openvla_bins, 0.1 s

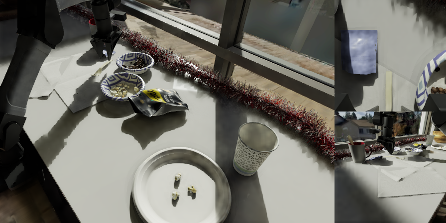R -247 -216 866, 0 65 76, 95 24 -20, 36. Camera 476, 3 -74 -67

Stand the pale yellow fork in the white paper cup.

128 129 129 128 128 128 123
